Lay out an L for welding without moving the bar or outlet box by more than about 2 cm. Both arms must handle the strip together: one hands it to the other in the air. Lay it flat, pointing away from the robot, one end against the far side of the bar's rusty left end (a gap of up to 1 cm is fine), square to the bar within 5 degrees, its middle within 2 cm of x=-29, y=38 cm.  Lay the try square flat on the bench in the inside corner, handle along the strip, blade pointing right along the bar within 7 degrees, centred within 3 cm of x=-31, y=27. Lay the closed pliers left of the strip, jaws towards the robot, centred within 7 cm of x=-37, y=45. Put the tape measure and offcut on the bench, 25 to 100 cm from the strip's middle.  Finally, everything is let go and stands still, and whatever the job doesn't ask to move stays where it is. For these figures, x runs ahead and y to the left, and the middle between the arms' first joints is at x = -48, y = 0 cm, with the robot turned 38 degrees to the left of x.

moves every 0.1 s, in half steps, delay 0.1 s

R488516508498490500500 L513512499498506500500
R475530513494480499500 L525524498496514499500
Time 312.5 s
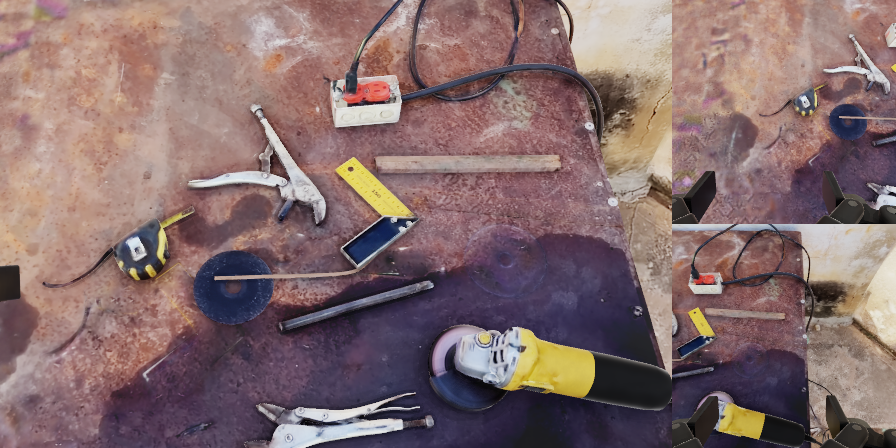C563 R589645327496586551600499509089e587605175 L420652311496590544600502507089e444605164

R458550523492464498500 L544542496494524501500
R445564535490454500500 L562554496492532500500
R437572541488448499500 L577562495490538498500
R435576545486446499500 L583566496490540498500
R452554538490460500500 L564546500495530497500
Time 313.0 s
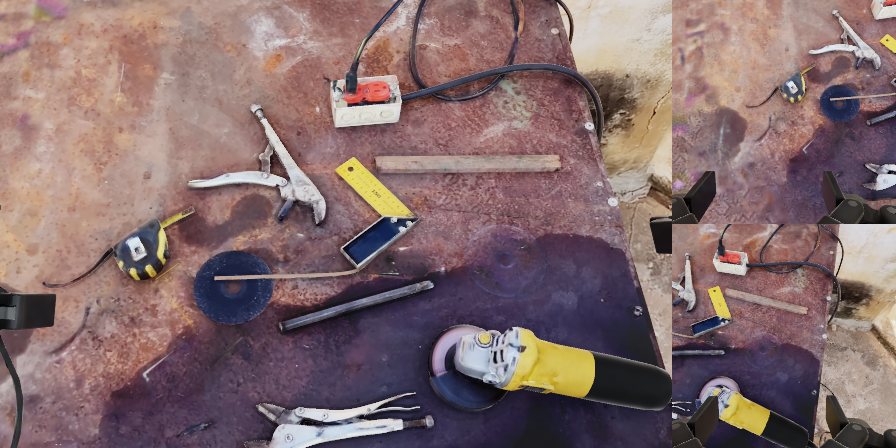C563 R581656330486589544594498534089e594601181 L428662309500593538600504491089e441604164

R452552538490460500495 L563546502495530495494
R452552538490458498495 L565548502495534495494
R462534532494466499495 L554538504497528495495
R455542537492462498500 L561544502495530495500
R450548540492458498500 L567550501495532495500
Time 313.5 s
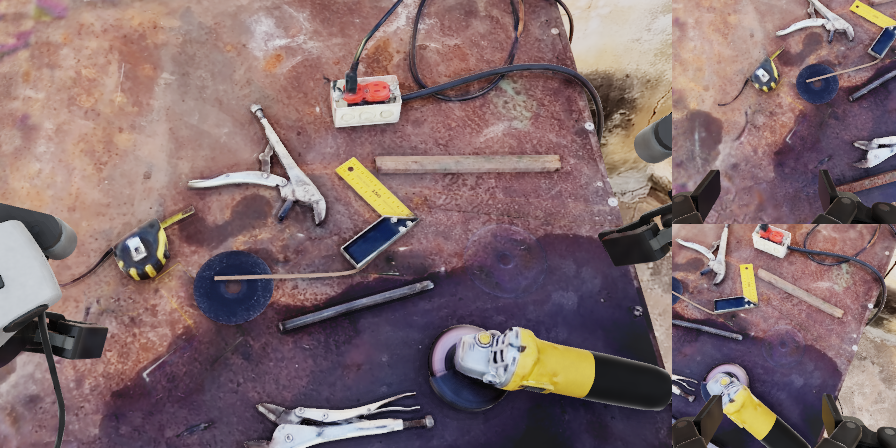C563 R573666334480592535584498554084e601592193 L436671308504594533597504475083e435603166

R460536534492466498500 L557538503495528493500
R454544539493464496500 L563544502495530495500
R451550542491458496500 L567550501493532494500
R459538538495466497500 L557538501495526495500
R456546541493464496500 L564546500493530496495
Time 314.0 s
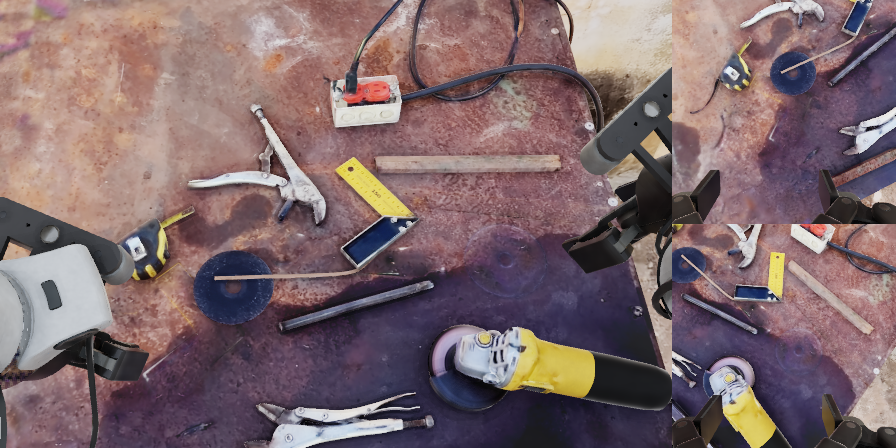C563 R565675338476594525568498573084e603586206 L445680307508596528591504459083e430599170

R451552544493460494500 L568550499493532496495
R461540536495468497500 L557540501495526495495
R456548541493464494500 L564546500495528497500
R451554542494458492500 L568552499492532498500
R461542538495466495500 L558540499495526497500
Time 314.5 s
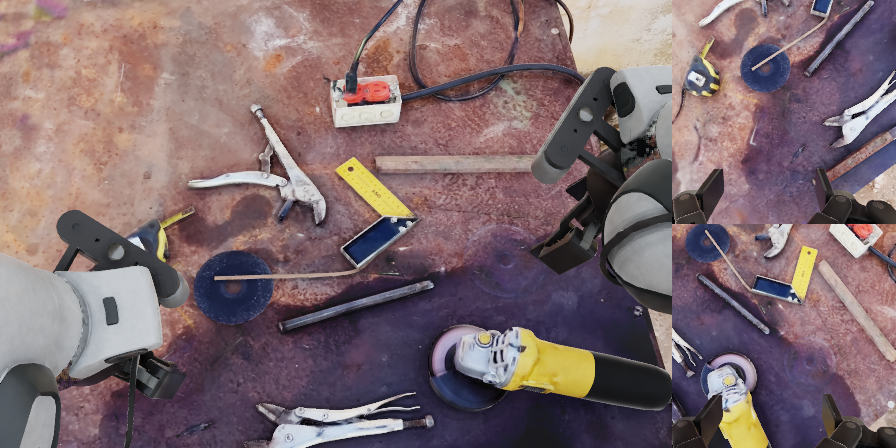C563 R559683341475595517553499585084e602581220 L453687306510597523584504446079e426595176

R456550541495464493495 L564546498493528496500
R453556545495460493495 L568552499492532498500
R461544538497468495495 L556540498495526497500
R456552541497464493500 L562548498494528499495
R453558545498460491500 L566554497492530500495
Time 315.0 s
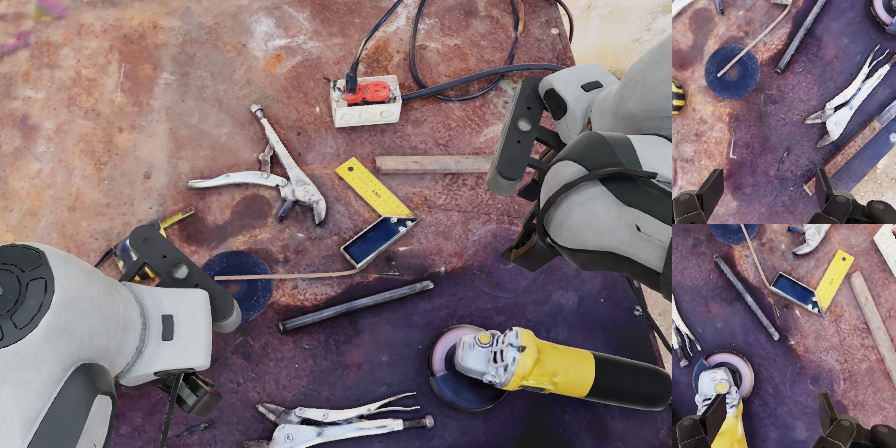C563 R551693346477597508530500595079e594578236 L462697305511598516573503432079e424588188

R461544538499468494500 L556540498494524499495
R458552542498464491500 L562548498494528501500
R453558545498460491500 L566552499493532503500
R463544539499468494500 L555538500494526501500
R458552542500464492500 L564544500494526501500
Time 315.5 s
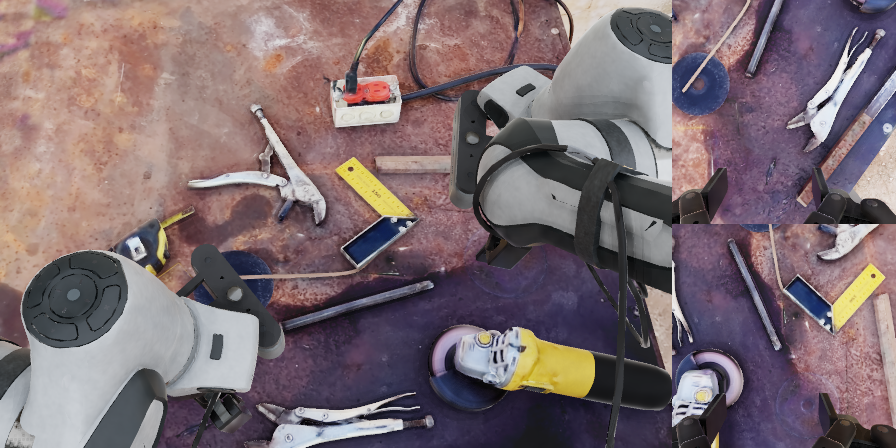C563 R543702350481598501507500600079e585579249 L471706303510599511561503421073e425583200

R451560544500460492500 L569548503493530503500
R459546538501468494500 L558536505494524501500
R454554541502464492495 L563544502493528503500
R447560543502458492495 L567552503493530505500
R455548535501466494495 L557540503495524503500
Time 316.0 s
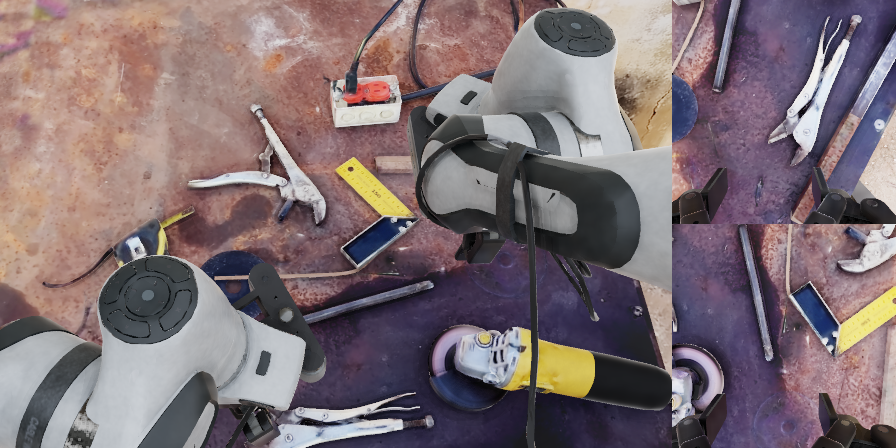C563 R538711354487599498487500599077e575581258 L478713303509599507549502413073e430579212

R450556538501464494500 L563548502495526505494
R446562541502460492500 L569552503495530505494
R455548535503468495500 L558540505495524503494
R450556538503464495500 L563548502495526503500
R450558540503462495500 L565552502495528503500
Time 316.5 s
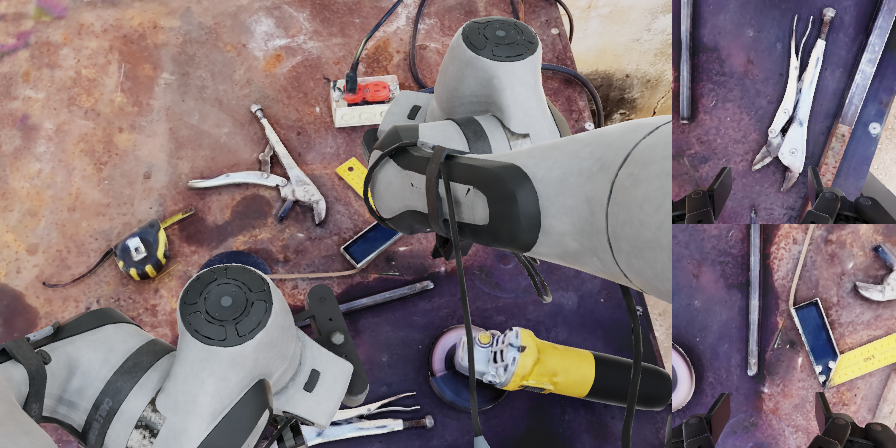C563 R530720358492600497465500594074e565586267 L487722302505600504534502406067e438578225

R457548535503468495500 L557542503495524503500
R459548536503470495500 L555542502495522503500
R462544532503470495500 L551536503497520503500
R466540531503470495500 L546532504498520502500
R471534528505474495500 L540528503500518502500
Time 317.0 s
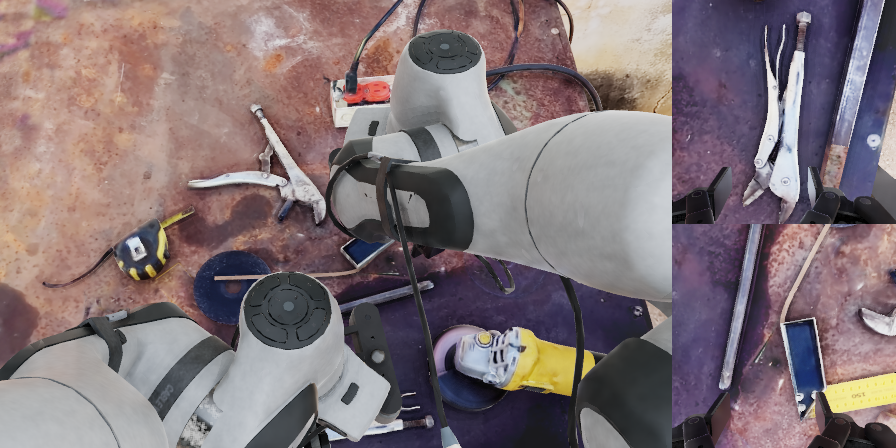C563 R522729362497600497447501585074e557592274 L495730301501600501520500402067e447579236

R480526526505480497500 L532520503500514500500
R485520523503482497495 L528516504500512500500
R487516520503484497495 L523512505500510500500
R487516520503484497495 L523510505500510500500
R487516520503484497500 L523510505502510500500
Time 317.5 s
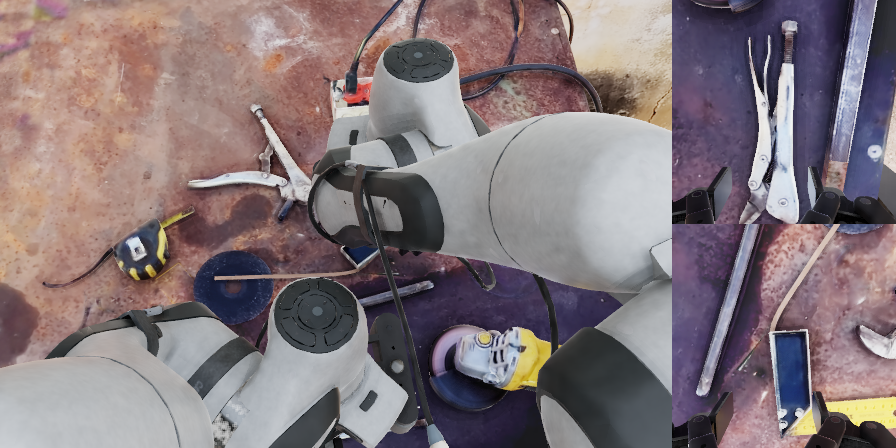C563 R519733364498600498440500580069e554595277 L499733301501600500515500401067e451580240

R487518520503484497500 L524512503502512500500
R487518520503486497500 L522512503502512502500
R492516519503488497500 L518510504502510502500
R494512517503492497500 L513506505502508500500
R498508516502494498500 L511502507
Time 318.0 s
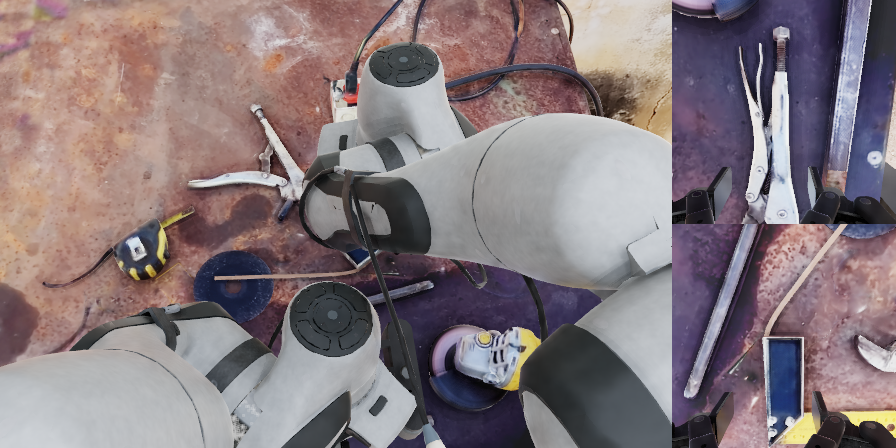C563 R517735365500600499435501576069e552597278 L501735300500600499512499401067e454581242

R499504514502494498500 L509500506
R499502512502494498500 L509500506
R499502512502494498500 L509500506
R500502510 L507500506
R498504508 L505500503
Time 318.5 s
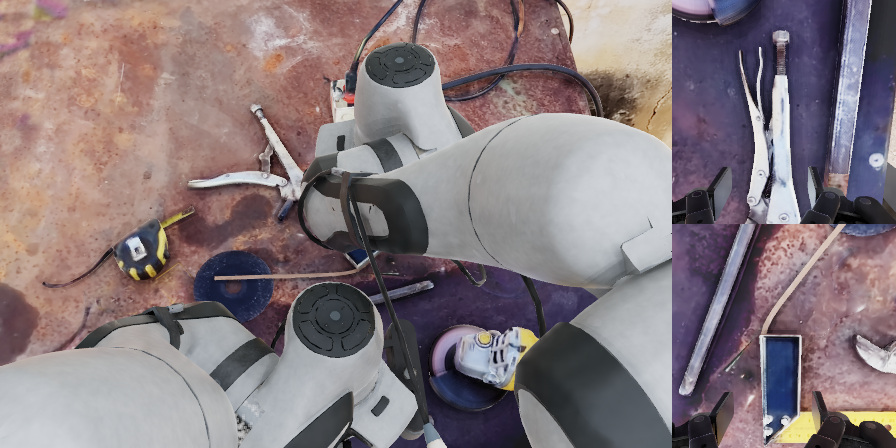C563 R517735366500600500434500575069e552597279 L502735301500600500510500401067e454581242

R501504504
R500502502
hold
L495500503
hold
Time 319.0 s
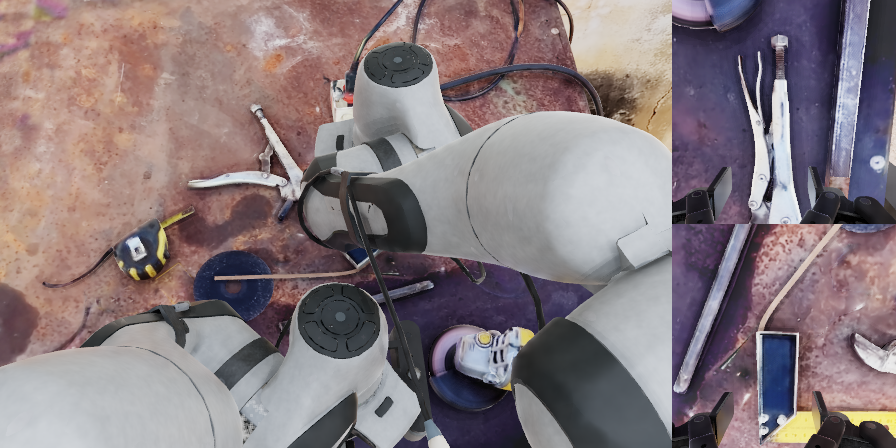C563 R517736367500600500433500574069e552598280 L502735301500600500509500400067e455581243

hold
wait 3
R500510498 L500512498
R500518500 L500520500
R500526500 L500528500
R502530500 L498530498
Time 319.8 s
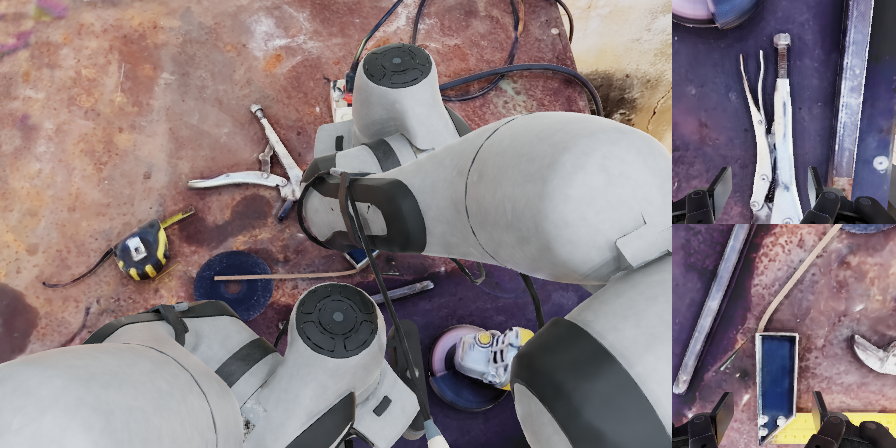C563 R517737367500600500433500574069e551598280 L502737301500600501509501400067e455581244

R502530500 L498528498
R500526500 L498522500
R500522502 L500520500
R498522502 L502518502
R498518502 L502516502
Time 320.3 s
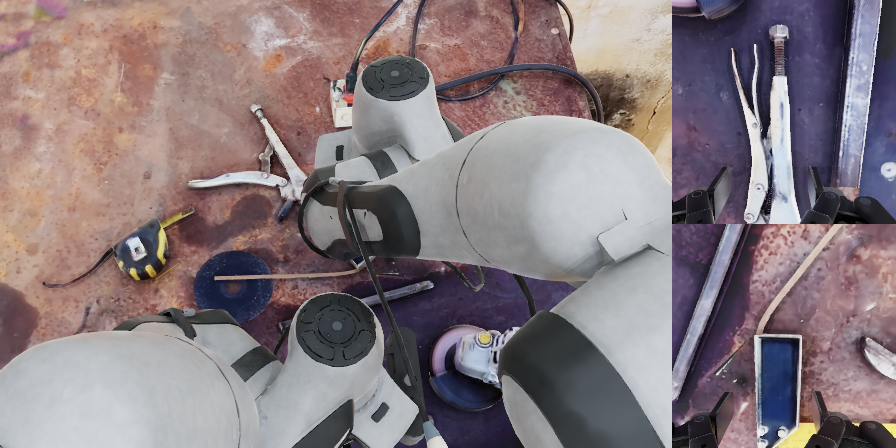C563 R517741367501600500433501574069e550600282 L502741301500600500509500400067e458583247

R498514502 L502510502
R497508503 L500506502
R495504503
R495504503
R496504501
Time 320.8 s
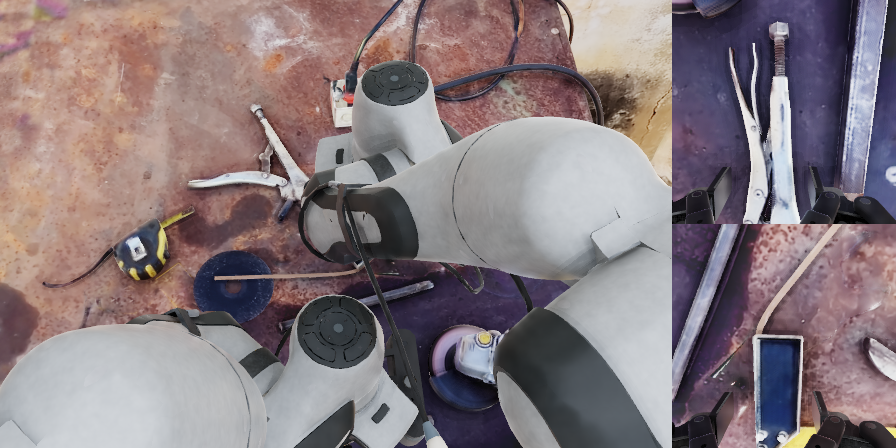C563 R517742367501600500433501574069e550601282 L502743301500600500509500400067e459584249

R498504500
hold
hold
hold
hold
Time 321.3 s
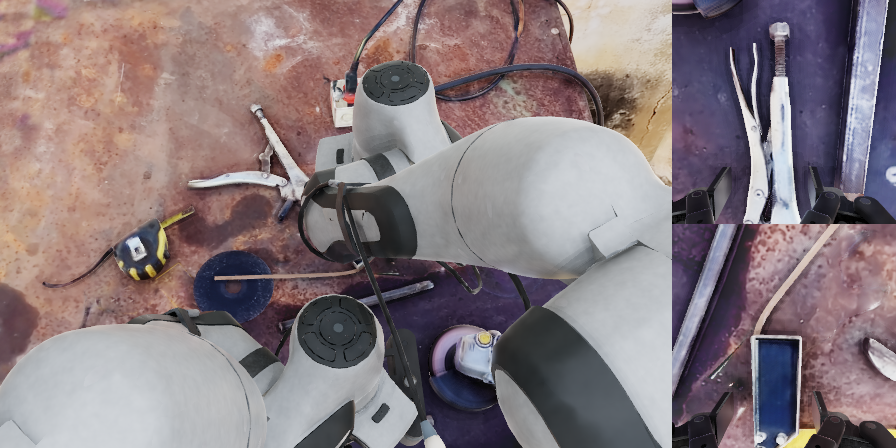C563 R517743367501600500433501574069e550601283 L502743301500600500509500400067e459584249

hold
R498500500500500500460 L500500500500498500460
R500500500500500500460 L500500500500498500460
R500500500500500500460 L500500500500498500460
R500500500500500500460 L500500500500498500460
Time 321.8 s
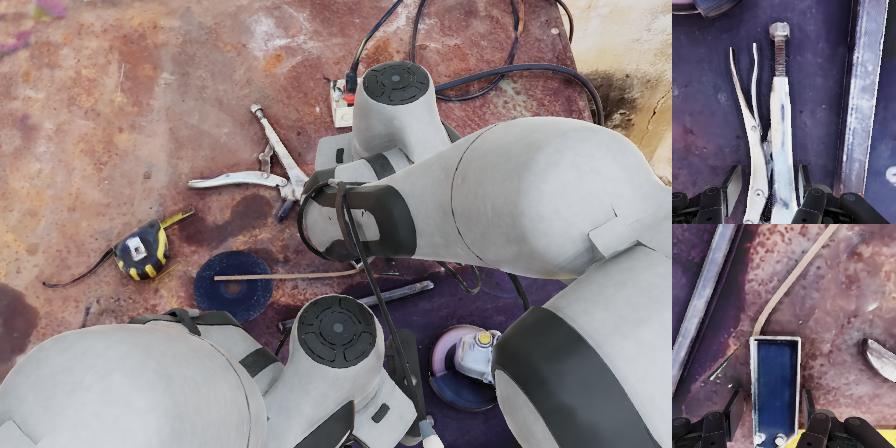C563 R517743367500600500433500574046e550601283 L502743301500600500509500400045e459584249

R500500500500500500461 L500500500500498502461
R500500500500500500461 L500500500500498500461
R500500500500500500461 L500500500500498500461
hold
hold
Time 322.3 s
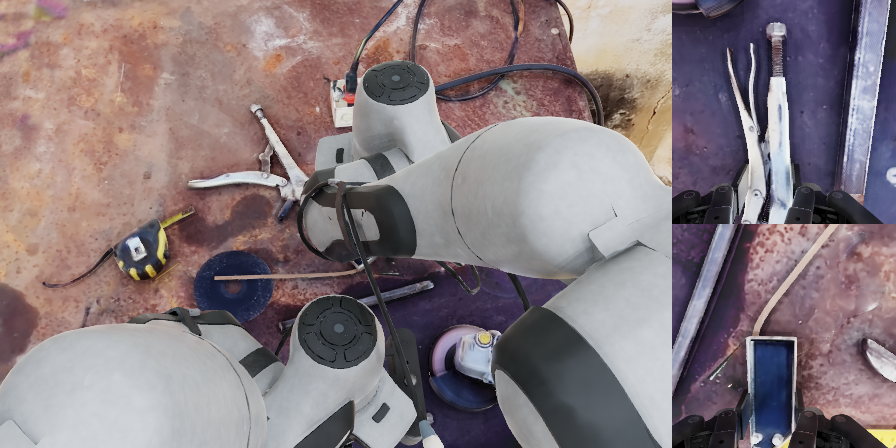C563 R517743367500600500433500574039e550601283 L502743301500600501510501400039e459583248

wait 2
L498470500
L498440500
L498438500
L475422502500490500490
L452414503500480498490
L455428500500482498490
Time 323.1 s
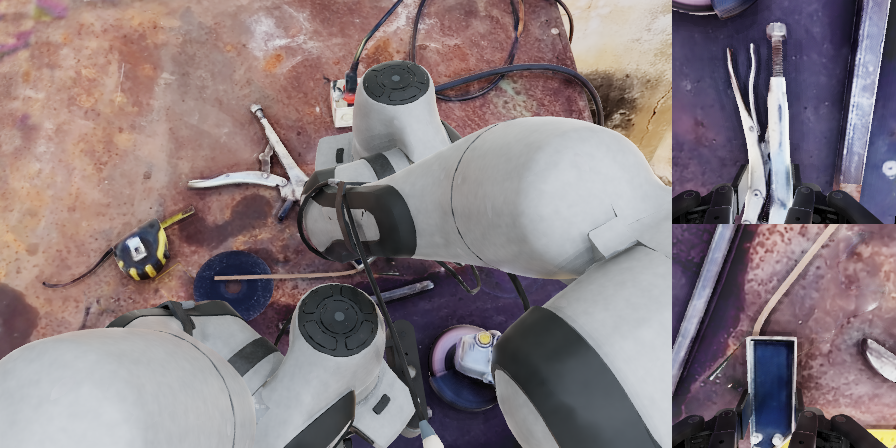C563 R517743367500600500433500574039e550601283 L501739302499600500513500401039e457582246

R500470498 L439444498500472498490
R498440498 L428464494500464498490
R498438498 L441474489500470498490
R488426473498516500490 L434480491500466498490
R479420450498532500490 L430480494502462498490
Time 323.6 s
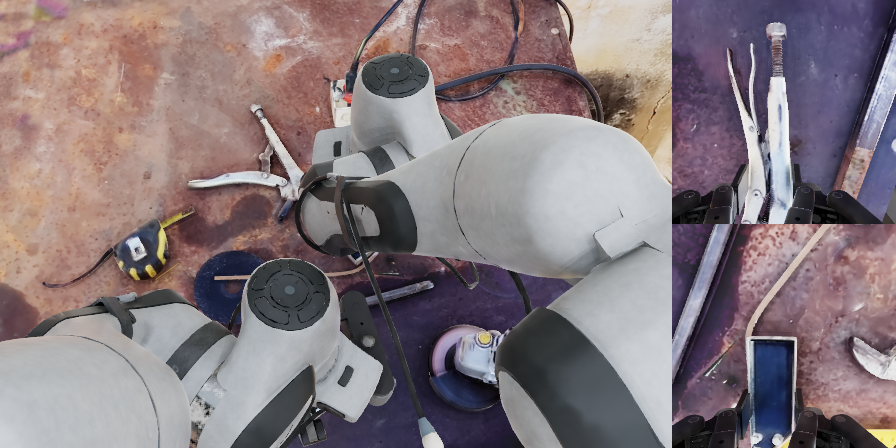C563 R516740369499600501433499575039e550600282 L490734305498600499532499405039e450580241

R472434434498546498490 L420480500503454497490
R470452425497552495490 L411480502505450497490
R477470421497554495490 L409478504505450497490
R482480424497556495490 L411480504507450497490
R485484429499556496490 L415480503507450497490
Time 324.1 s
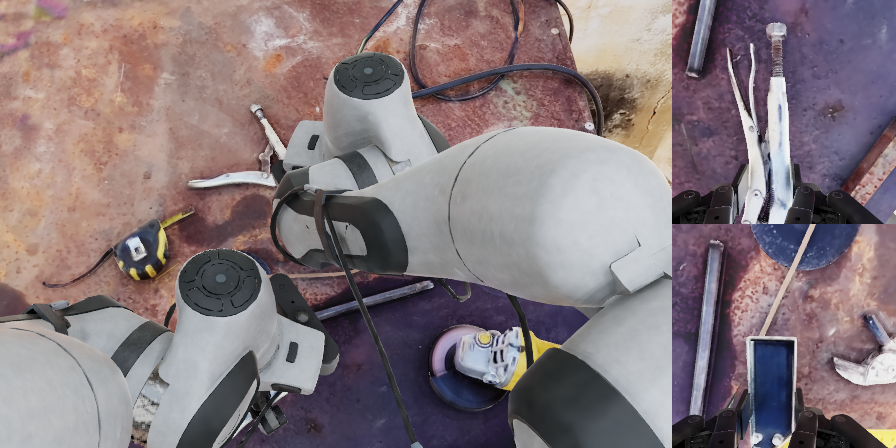C563 R506734360498600500460499591039e550596275 L472736307498600497562499421039e445579241

R484482433499558496490 L417480504507450497490
R480482436500558498490 L417480504507450495490
R477480437500558498490 L417482506507450495490
R477480437500558498490 L417482506507450497490
R475480437502558500490 L417482506507450497490
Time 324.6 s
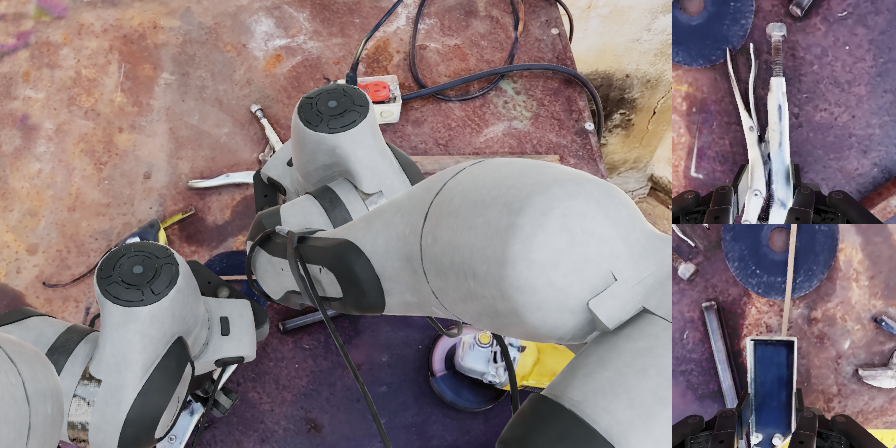C563 R500735351500600499490501600039e547595271 L457736309498600497583500444039e442579241

R475482437502558500490 L419482506507450497490
R476482435502558500490 L420484509507450497490
R478482435502558500490 L420486509507448497490
R475482437502558502490 L420488509505448497490
R477480437502558502490 L420490511505450497490
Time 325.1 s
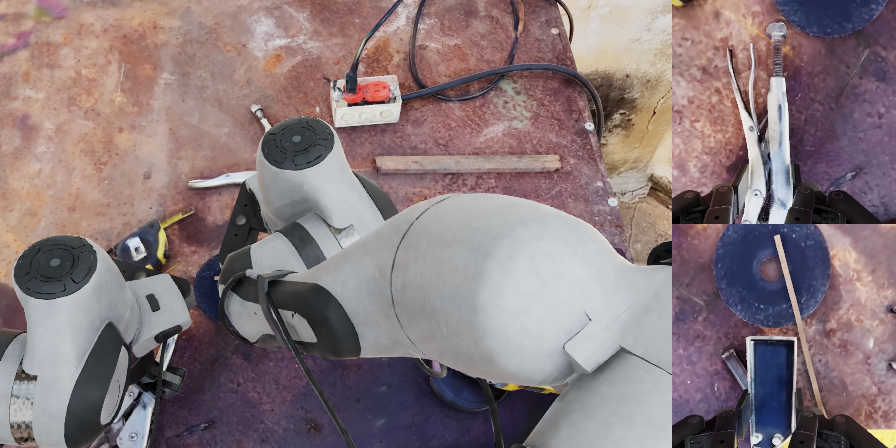C563 R493736342501600500525500597039e544595267 L439737310499600498597501475039e438579241

R477480439500558502490 L419492512504450499490
R477480439500558500490 L429504517504456499490
R477482439500558500490 L438514519504462499490
R477482439502558500490 L463522518502476498490
R477484437502558502490 L484526515502486498490
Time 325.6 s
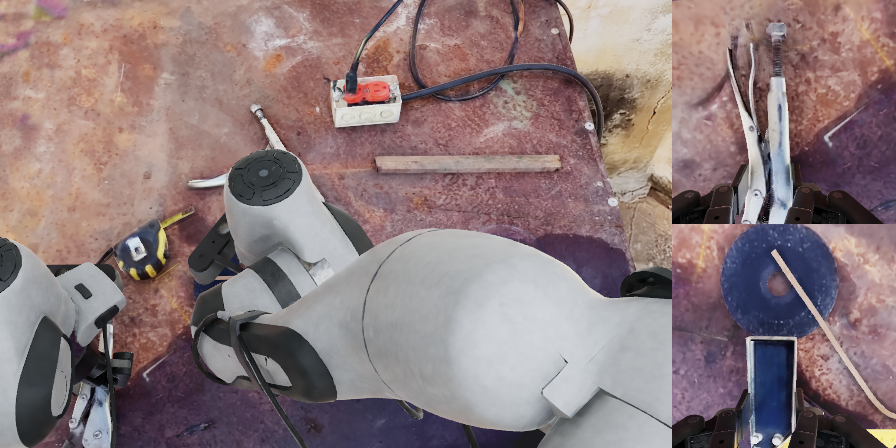C563 R485736333501600500557500582039e542594263 L424738311499600499600501504039e436580243

R477484439502558502490 L501522515502492498490
R477484439500558502490 L507516514
R476484441500558500490 L511506515
R476484443500558500490 L513500515
R476486443500558500490 L513496513
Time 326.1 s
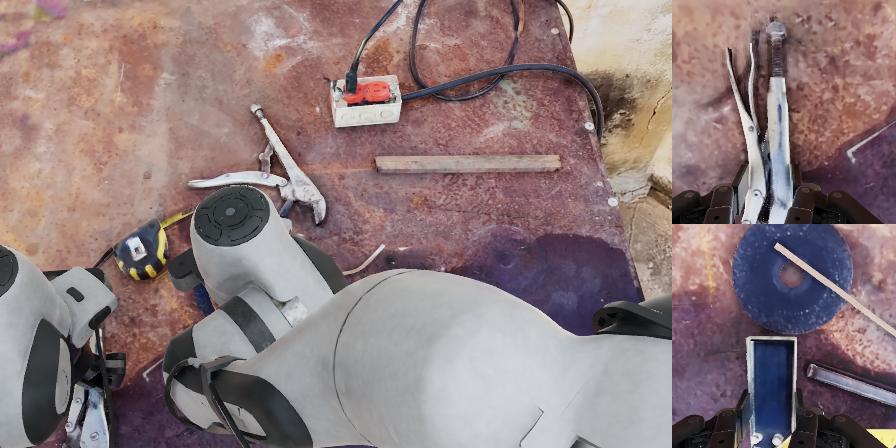C563 R478737324500600500582500558039e539594258 L422742311498600498600502510039e436581249

R476488443500558500490 L514496511
R478490444500558500490 L514496511503504497490
R477492446502558500490 L514496509503504497490
R481500447502554498490 L514496509503504497490
R484508451502546498490 L514496509503504497490
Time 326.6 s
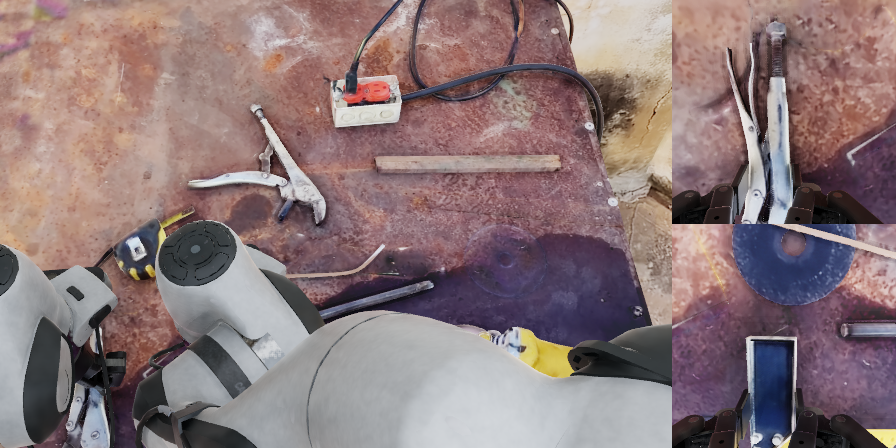C563 R471737314500600499596501526039e537594254 L422743311498600498599502510039e436581250

R489512459502538498490 L512496509
R494514470502530498490 L508496508
R502518482502522498490 L505496505
R507518487502514498490 L502496502
R510514492502510498490
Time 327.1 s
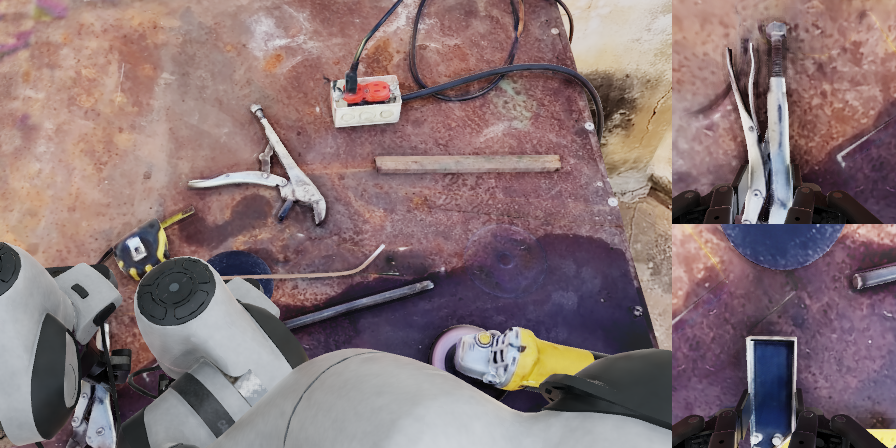C563 R467739307500600499600500508039e535595250 L423742313499600500600501508039e437581250

R508512492502508500490
R507510489502506500490
R507508485
R506506483
R506502481
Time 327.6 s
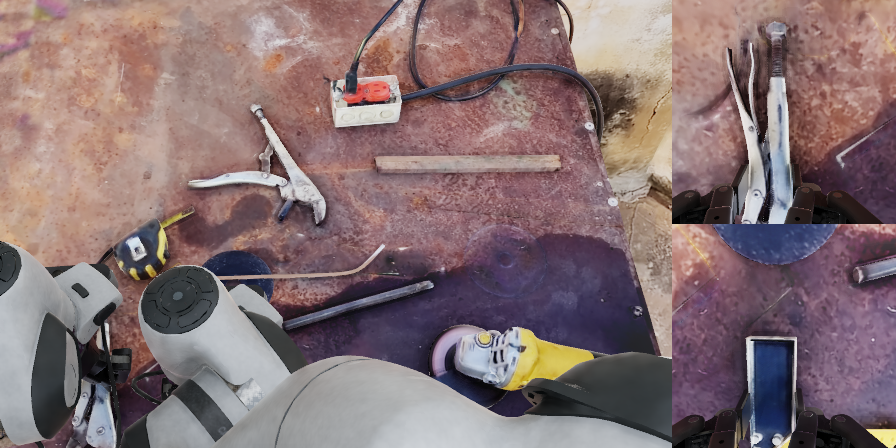C563 R467742306500600499600500507039e534596250 L423742313499600500600501508039e437581250

R506500481
R505498485
R507496487
R507496489
R506496491
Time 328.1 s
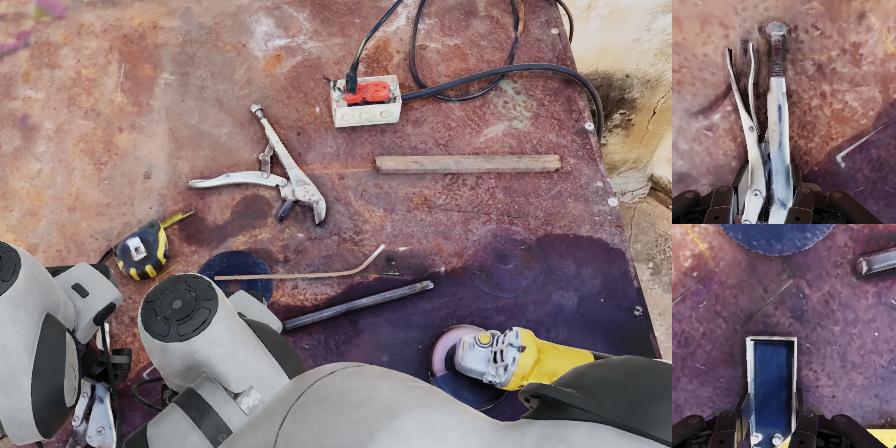C563 R467743305500600499600500507039e533596250 L423742313499600500600501508039e437581250

R506496491
R506494491
R506494493
R507492495
R509492498
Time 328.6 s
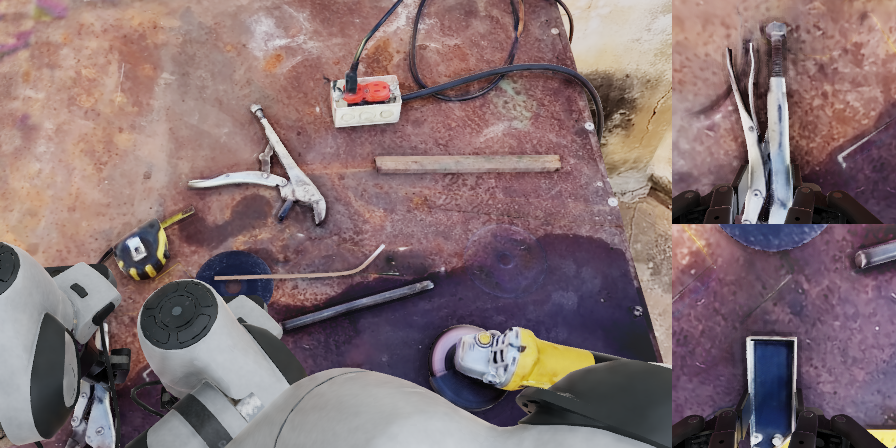C563 R467743304500600500600500505039e533596249 L423742313499600500600501509039e437581250

R509492498
R506492499
R502492500
R500494502
R498496502
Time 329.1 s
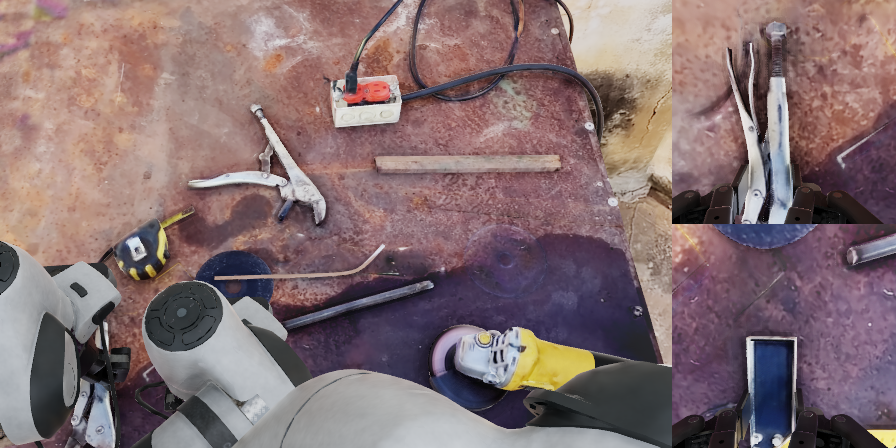C563 R468743304500600500600500504039e534596249 L423742313499600500600501509039e437581250

hold
hold
hold
hold
R500500502500498498520 L501500496500500500519
R500500502500498498520 L501500496500500500519
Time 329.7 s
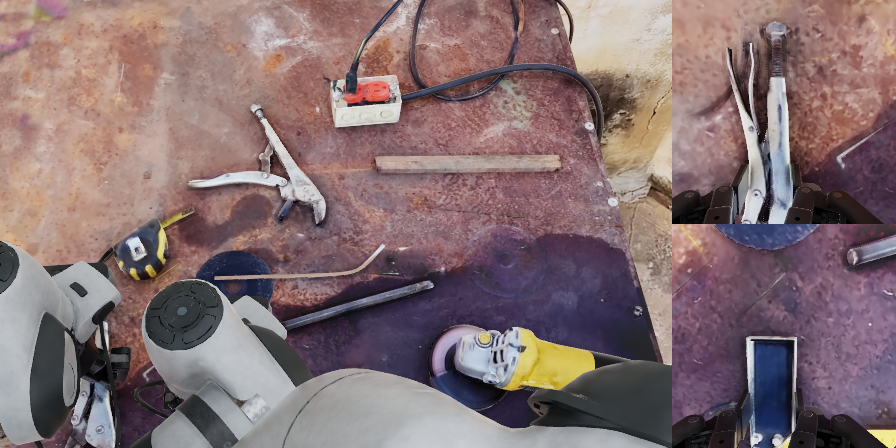C563 R468742304500600500600501504039e534595249 L423742313499600500600501508039e437581250

R500500502500498498520 L500500498500500500519
R500500502500500500516 L500500498500500500516
L499504494
L500508492
L499508494
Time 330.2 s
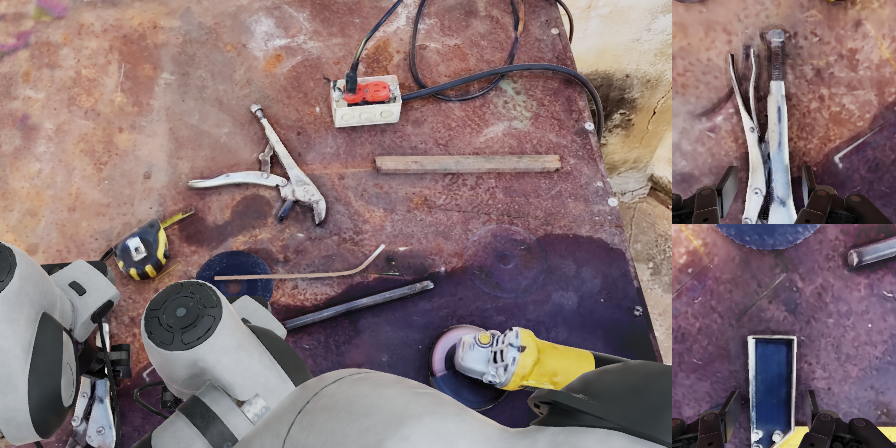C563 R468742304500600500600500505058e534595249 L423741313500600501600500509058e437581248

L498508498
L498506500
L498506502
L498506502
L498506502
R500478502 L499476506
R500456502 L499446512498498500500
R507448514500510500500 L502440525500480500500
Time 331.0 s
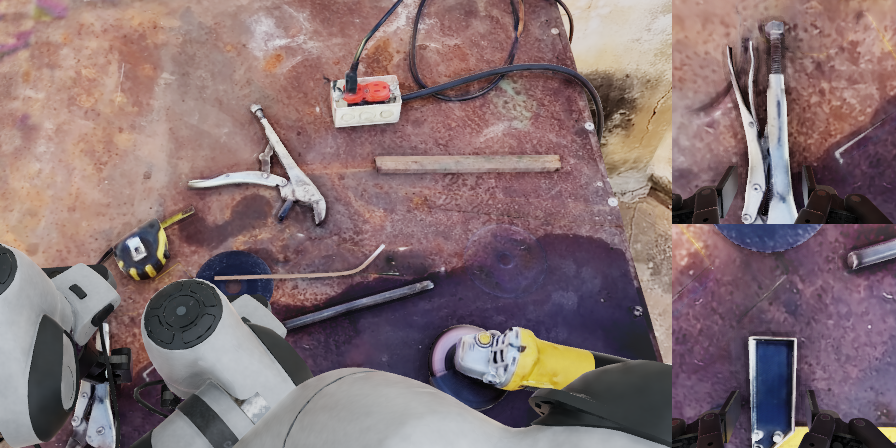C563 R468741304500600500600500505058e535595249 L423741312500600499600500508058e437581248

R516446522498520498500 L508440539502462500500
R522464530498530498500 L510454545504450501500
R525482534498536498500 L510472545502446502500
R525498536498540498500 L510484547502444502507
R523506536498542498500 L511490550500442502507
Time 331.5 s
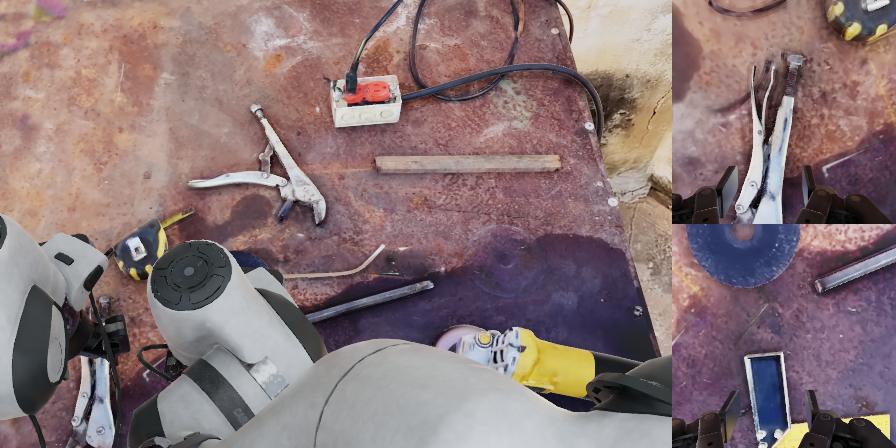C563 R471733310499600501599501490058e540592250 L424734317501600500595500531058e436580243

R520508537498544498500 L513494552500442502509
R518510539498544500500 L512498554498440502500
R517512543498544500500 L514502555498440500500
R515516544498546500500 L516504555498440500500
R512518546498546500500 L516504557498440500500
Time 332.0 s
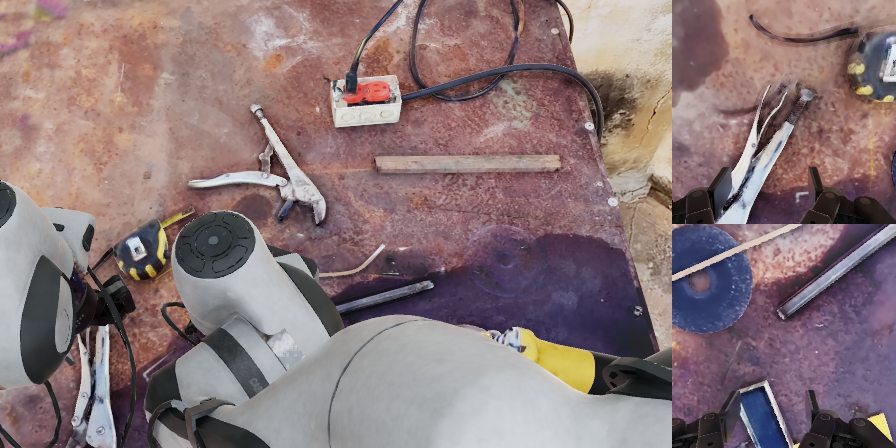C563 R476732318500600501592501462058e540592251 L425732325500600500576500565067e437580246

R512520546498546500500 L516504557498438500500
R510522547498546500500 L516504557498438500506
R511524550498546498500 L516504557498438500506
R511524552498544498500 L516504555498440500508
R509524551498544498500 L516504555500440500500
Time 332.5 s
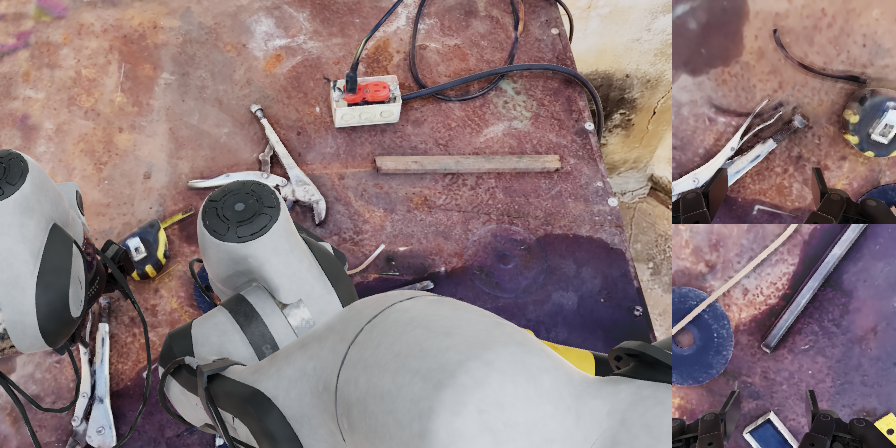C563 R480732325499600501580501440058e540593253 L427731332500600500551500586073e438582251

R509524551498546498500 L516504555500440500500
R509524551498546498500 L516504555498438500500
R511524552498546500500 L516504555498438500500
R511524552498544500500 L514502556498438500500
R511524552498544500500 L514504556498438500506
